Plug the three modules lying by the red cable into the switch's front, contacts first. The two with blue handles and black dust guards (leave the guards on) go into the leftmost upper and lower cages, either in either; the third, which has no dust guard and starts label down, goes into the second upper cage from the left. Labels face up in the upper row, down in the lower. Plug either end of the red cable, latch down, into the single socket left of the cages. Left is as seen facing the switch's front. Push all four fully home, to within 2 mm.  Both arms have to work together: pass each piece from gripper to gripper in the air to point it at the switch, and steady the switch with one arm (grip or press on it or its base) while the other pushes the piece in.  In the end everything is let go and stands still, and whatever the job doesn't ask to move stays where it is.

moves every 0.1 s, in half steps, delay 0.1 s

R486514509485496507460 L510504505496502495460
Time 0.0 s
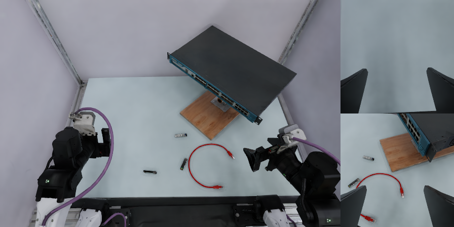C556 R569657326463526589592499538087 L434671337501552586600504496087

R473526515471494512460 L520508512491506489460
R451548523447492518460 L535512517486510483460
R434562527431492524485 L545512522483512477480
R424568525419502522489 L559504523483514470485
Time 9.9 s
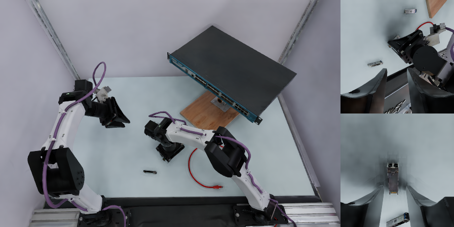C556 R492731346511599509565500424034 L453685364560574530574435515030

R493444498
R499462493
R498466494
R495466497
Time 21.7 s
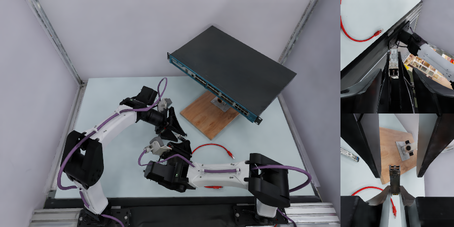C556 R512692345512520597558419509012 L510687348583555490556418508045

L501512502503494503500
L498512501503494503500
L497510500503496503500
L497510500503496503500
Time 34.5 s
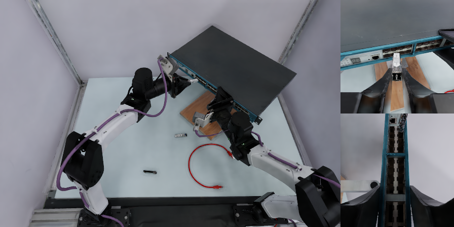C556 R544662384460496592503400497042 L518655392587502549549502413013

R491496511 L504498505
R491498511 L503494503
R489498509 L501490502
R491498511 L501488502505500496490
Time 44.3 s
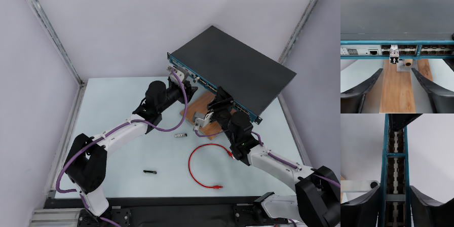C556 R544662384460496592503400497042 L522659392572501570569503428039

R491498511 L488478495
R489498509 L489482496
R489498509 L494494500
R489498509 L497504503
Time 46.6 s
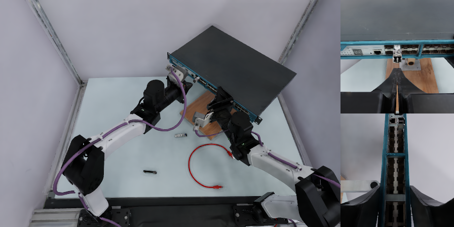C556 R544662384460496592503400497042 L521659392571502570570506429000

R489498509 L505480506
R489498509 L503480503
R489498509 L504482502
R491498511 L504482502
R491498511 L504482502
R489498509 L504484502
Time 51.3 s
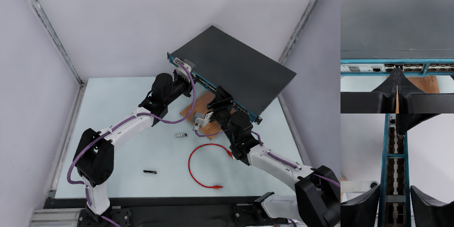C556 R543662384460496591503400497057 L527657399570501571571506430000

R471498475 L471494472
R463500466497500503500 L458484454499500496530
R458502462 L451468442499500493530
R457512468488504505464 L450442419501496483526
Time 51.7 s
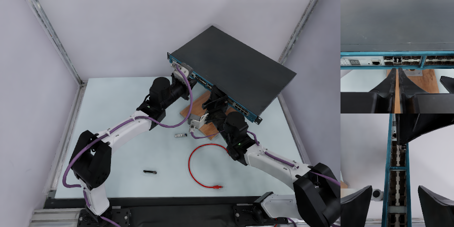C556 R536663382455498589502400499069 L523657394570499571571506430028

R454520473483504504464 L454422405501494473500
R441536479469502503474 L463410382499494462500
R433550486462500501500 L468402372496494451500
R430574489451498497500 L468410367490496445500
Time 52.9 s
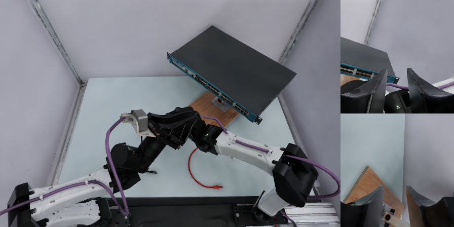C556 R501686373449551569497419558033 L515621324563449558541458419029

R445592423436506483500 L498576389454530471500
R449588415438508482500 L520616412449524486500
R451582411439510481500 L539642428445520497500
R455576407441512479500 L553666458447508511500
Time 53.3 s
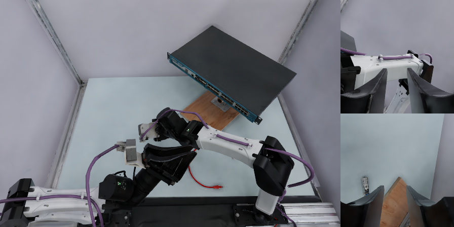C556 R489696364452571552494438578033 L516630303567451555517438424029

R461572405442514478500 L563684475450498521500
R468568401444516477500 L560692496454488529500
R474564399444516474500 L555694506459482532500
R482560395445518473500 L541692523466476534500
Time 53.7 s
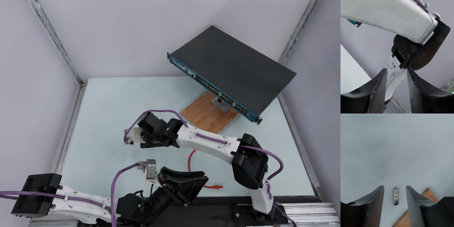C556 R478704353459584535495460591033 L526655298572470563523425438029

R487556395450520472500 L531692531470470536500
R499554396454520471500 L518694540476468536500
R506550398456520469500 L508690543479464537500
R514548405460520471500 L495678546482464534500
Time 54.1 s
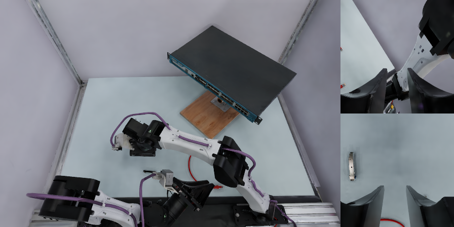C556 R472710343467592520499478598033 L532678300568487572539423449029

R516546410464520470500 L485664550485464531500
R521548419468518472500 L476638549489466527500
R517548428474516475500 L473620549492468525500
R519548442481512477500 L472598547494470521500
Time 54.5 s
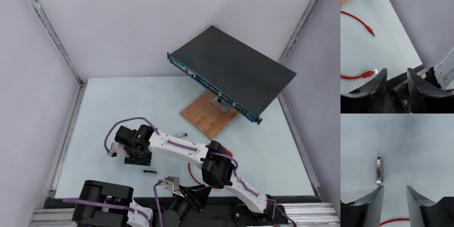C556 R470717333477597507506495600033 L531703305559502581557428460029

R517544455486508480500 L472584547496472517500
R515528469491504486500 L477558538498478513500
R515516477495502491500 L483540530499484511500
R516506481496502493500 L487524524499486508500
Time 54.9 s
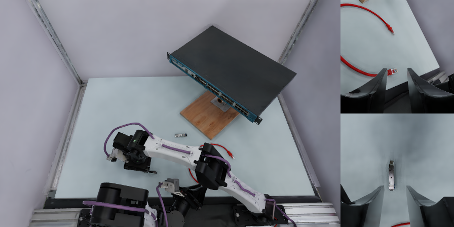C556 R470722329482598503510499600033 L530711308553505585562430465029

R516504481498500491500 L487522522499488508500
R517504483498500491500 L487524522499488511500
R517504483498498491500 L486526520500490513500
R517504483498498491500 L489526518500492513500
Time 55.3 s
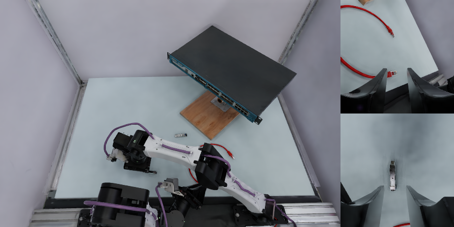C556 R470723329482598502511500599033 L529710309550504586561428468029

R515504487499498493500 L491526511502494514500
R512500492 L494522505500498513500
R507496499 L496514501501500510500
R503490503 L497508500500500506500
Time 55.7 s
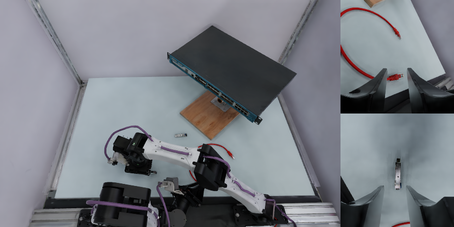C556 R472724326486599501510501600033 L528713311548506588565431469029

R500488506
R500490506
R498490504 L502496499
R498490504 L502494499
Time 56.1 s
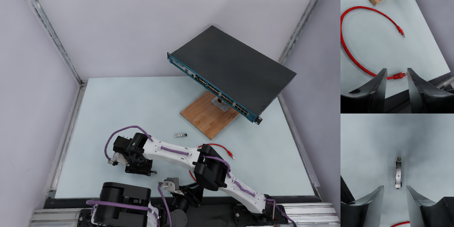C556 R472724326486599500509501600033 L528715311548508588567433469029

R498490504 L502494499
R498490504 L502494499
R498492504 L502494499
R500494503 L502494499
L502494499
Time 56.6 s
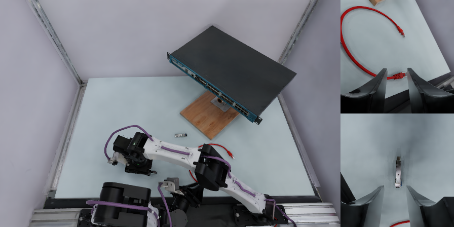C556 R472723326485599501509501600033 L528715311548508588567433469029

L502494499
R500502503 L500494500
R500502503 L502494499
R500502503 L502494499
R498502504 L500494500
R497502503 L500496500
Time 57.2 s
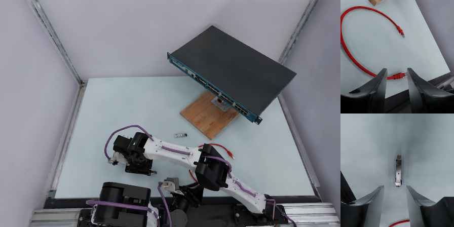C556 R472723326485599501509501600033 L528714311548507588567432469029

hold
hold
hold
hold
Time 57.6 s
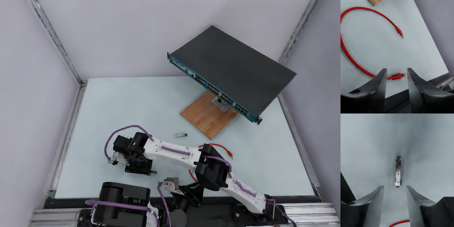C556 R472723326485599501510500600033 L528714311548507588566432469029

hold
hold
hold
R495516504500500500492
R492528506500500500492
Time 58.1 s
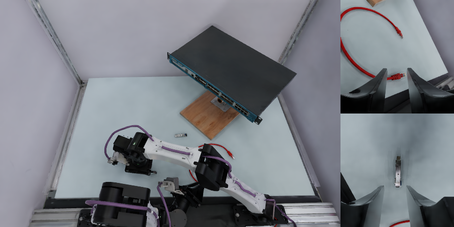C556 R472723326485599501510500600032 L528713311548507588566432469029

R490538506499498498494
R491546505
R495552504
R497552503498498494500
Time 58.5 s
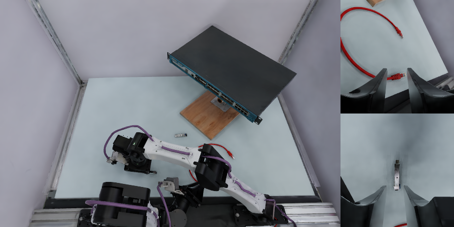C556 R470724327483599502509500600026 L528713311548507588566432469029

R497550503
R498550501498498494500
R500554500498498494500
R502558499498498494500
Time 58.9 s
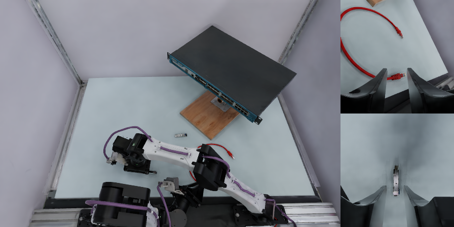C556 R469726328482598502509499600026 L528713311548507588566431469029

R506554498496498493500
R507550496496498493500
R507544496496498493500
R507542496497498490500
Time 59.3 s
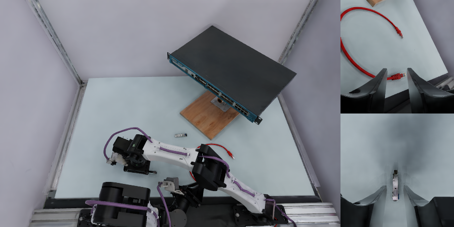C556 R468728328481598503510499600026 L528713311548507588566431469029

R510540497497498490500
R510540497497498490500
R509532498496498493500
R506518498
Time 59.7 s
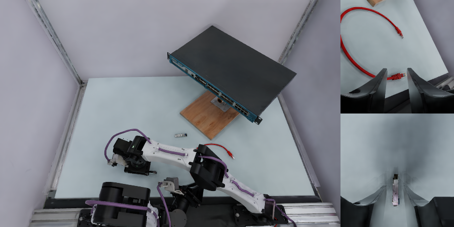C556 R469731328484599501509500600026 L528714311548507588566432469029

R502504499
hold
hold
R502500499500498500474
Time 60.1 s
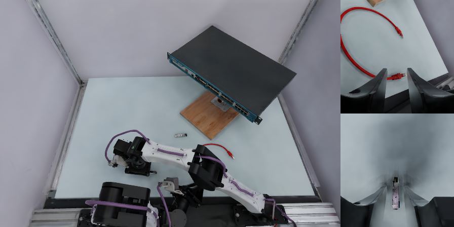C556 R469733328485599501509500600026 L528714311548507588566432469029

R502500499500498500474
R502500499500500500483
R502500499499500498493
R502500499499500498493
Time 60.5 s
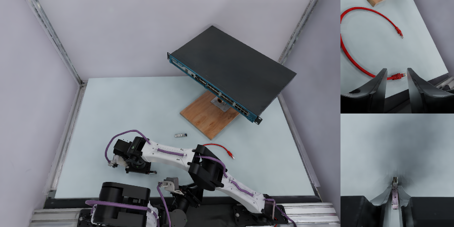C556 R470733328485599501508500600008 L528714311548507588566432469029

R502500499500500500493
R502488499
R502476499
R503454503499504498493 L489490515502494499516
R502430509498506501493 L478482529502488496516
R510404533492528506493 L460466552502478490512
R532396554487550506493 L450448568503472485500
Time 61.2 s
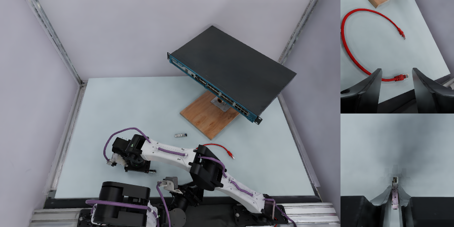C556 R469727328484599501509500600008 L526714313546507589568432471045

R553400581478580511492 L438428581503464479500
R563410596472600516492 L430420588506458476500
R562416595468610522492 L422420590506456476500
R546394592473612533492 L416424590508454478500
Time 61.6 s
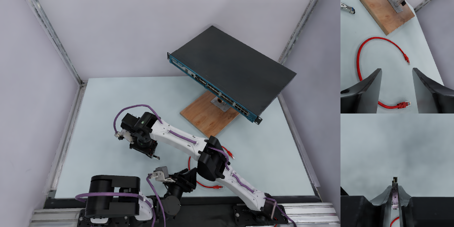C556 R478716346480598500548509587008 L516705327527502596565425483045

R530366582478610542492 L415428582506456479500
R521344577482610550492 L417428575508456478500
R510346565482604550492 L424434565506462479500
R508362553479600547492 L427442556506466482500
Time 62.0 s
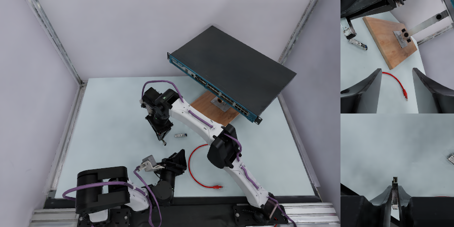C556 R486702362467594506583525550008 L504695340505497600558419495045

R506390535474590540492 L436448549506470485500
R504408520473580536492 L443452541504474486500
R498422507473566530492 L452462533504478489500
R495428504476556528492 L461464528505482490500
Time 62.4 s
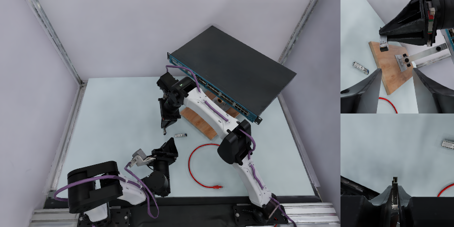C556 R490694367461592509592538510008 L494689348489495599551414501045

R490434501487540524492 L476474518503488495500
R489444496493526519492 L489480509503494497500
R488446495499514517492 L498484504
R487446500503510516492 L500486503
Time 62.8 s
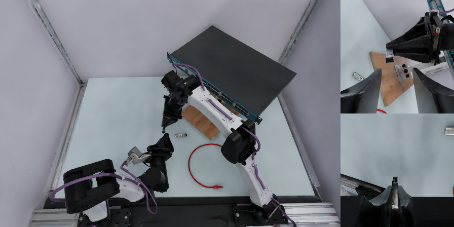C556 R490692367459591508591541494008 L491687350485495599549413503045

R490448501506506516492 L501488502
R490448501507506515492 L501488502
R492452499506504513492 L501490502
R494464500505502509492 L501490502
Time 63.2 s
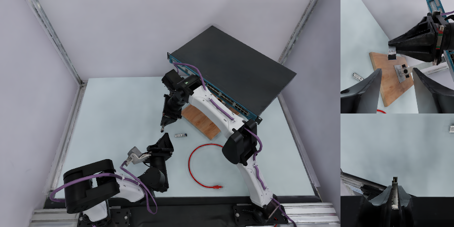C556 R489688367455589511589546492008 L491687349484494599550413503045

R496486501 L503490503
R497502503 L503490503
R497506503 L501494502
R498506504
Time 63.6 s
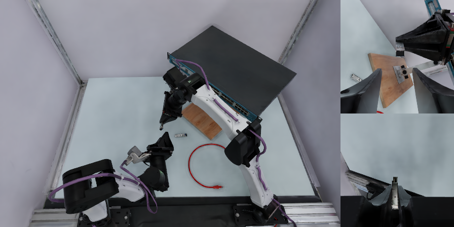C556 R489685367453588512587548492008 L491686350484494599549413503045

R500508503
R500510503
R500514500
R500514500
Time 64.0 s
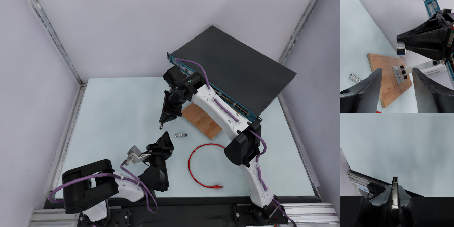C556 R488683367452587513587549492008 L491685350484494599549413502045

R503516500
R503516500
R503512500
R502506499
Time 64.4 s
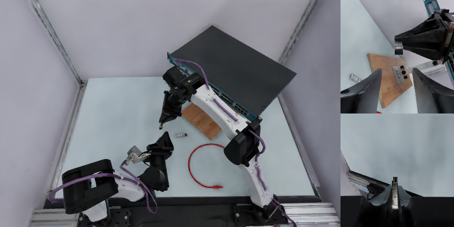C556 R488685367453587512587548492008 L491685350484494599549413502045

hold
hold
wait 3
L497500518
L495498531497500500500
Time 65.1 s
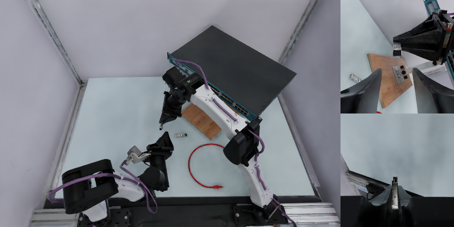C556 R488685367453588511588548491008 L491685350484494598549413503045

L494494542
L501488538
L511490525500508497500
L514496520499508498500
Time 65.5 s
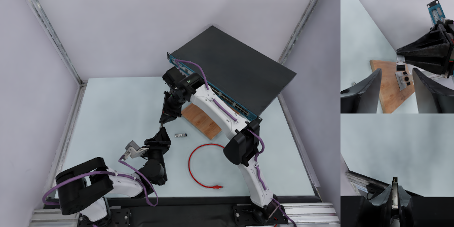C556 R488685367453588511588548491008 L487685355481495598549413505045

L513494518500508497500
L510490521502506496500
L508488522503504495500
L510488521503504495500
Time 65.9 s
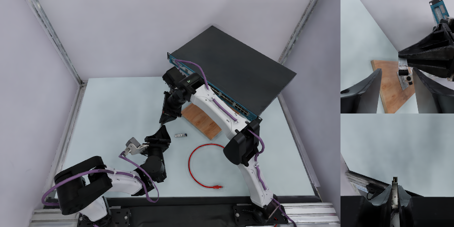C556 R488685367453588511588548491008 L487686358483496598551414505045

L510488521503504495500
L511492517502504496500
L512496511
L514496507
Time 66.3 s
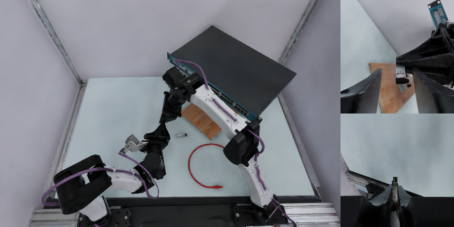C556 R488685367453588511588548492008 L487685360483495598550413505045

L512496505
L511496504
L508498504
L505500503
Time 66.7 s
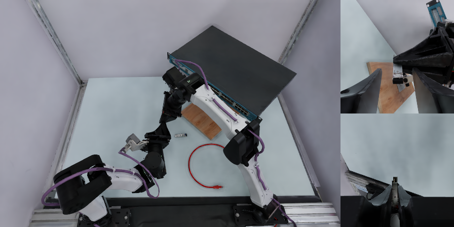C556 R488685367453588511588548492008 L488684361484495599549413504045

hold
hold
hold
hold
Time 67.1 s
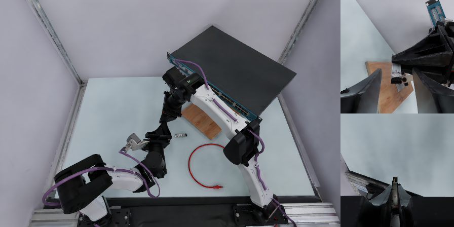C556 R488685367453588511588548492008 L489684361484495599549413503045

hold
L499502498500500500460
L499502498500500500460
L499502498500500500466
L499502498500500500488
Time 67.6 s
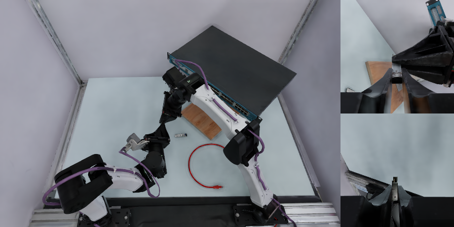C556 R488685367453588511588548492008 L489684361484495599549413504013

L499502498500500500488
L499500498500500500487
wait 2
R500500500500500500522
R500500500500500500522
R500500500500500500520
hold
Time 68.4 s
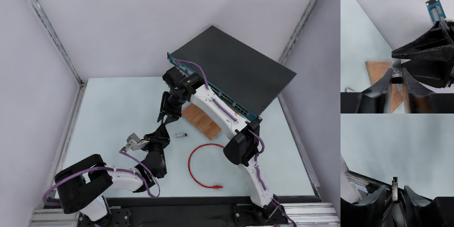C556 R488685367454588511588547492029 L489684361484495599549413503013

hold
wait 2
R510482497
R520462493
R531448497510492499510 L498500501501506507490
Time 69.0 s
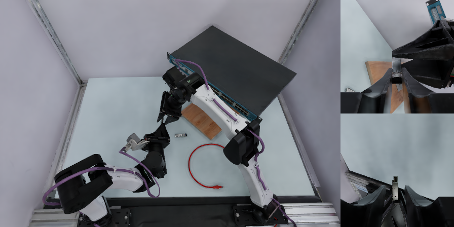C556 R488684367453588512587548492029 L489684361484495599549413503013

R541444499519484497510 L498500504499510514490
R546460505539468490540 L501494510498516523490
R549462511558454488536 L504486515499522530490
R550460515578442484527 L510480518501528538490
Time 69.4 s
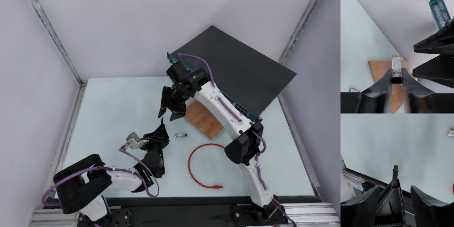C556 R493680368454587515588547503059 L488685362488495599553415502013

R548454525592434485500 L514482522502532548490
R543458532601432483500 L519478531502534558490
R537462531604432480500 L522470539505534564490
R536462527607434478500 L527450548507534564490
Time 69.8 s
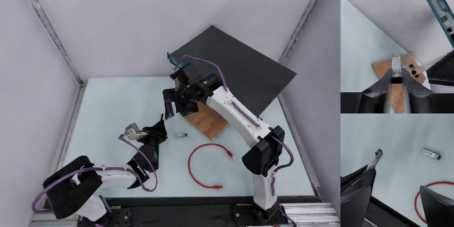C556 R504677368454582534584527548074 L488683367502495600571429495013

R535458523608436476500 L535430557512534563490
R537450519611440474500 L536416561516532562490
R538442517614444474500 L535414560517530564490
R537440519617450471500 L538416554519530565490
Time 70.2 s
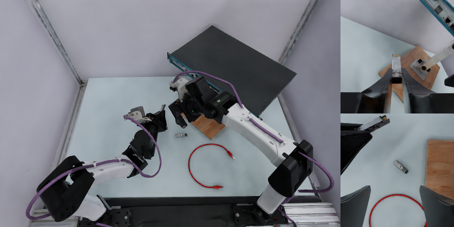C556 R512676366450569553565489575074 L490675376516494598586451483013

R537438519619454467500 L539418549519532565490
R533436527622462462500 L547428537519534563490
R531434531624470458500 L555440527518534561490
R529430538623482453500 L564456514514536556490
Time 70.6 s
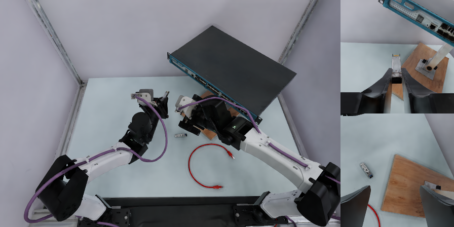C556 R520674366447550569544447572074 L494665382529492595592474470013

R531426539620492453500 L570466509513534552490
R535420541612504455500 L569474507512532545490
R541418539604510459500 L568480506511528538490
R552418540591516465500 L565482508510522528490
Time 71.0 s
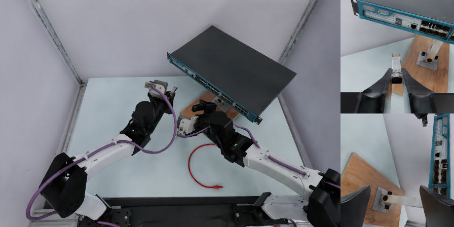C556 R525672371450525583519410539074 L502661384544497590589496455013

R563426541578518471500 L563482509510520521490
R567442545557518481500 L556480510510514512490
R565462542538514486500 L547476515509510508490
R538478526523506493500 L533472511510506502490
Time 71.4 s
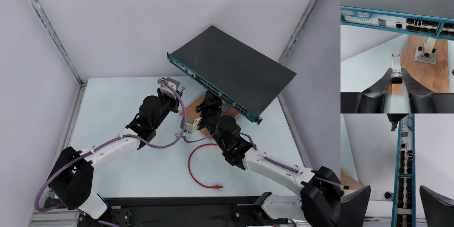C556 R533664378459503591506400506074 L510663386552502586585505448013

R515490508514500498500 L524468506508506501490
R496502498508496501500 L517466501510504499490
R489510493504494502500 L516464500509504498490
R490514495503494500500 L514464501510502497490
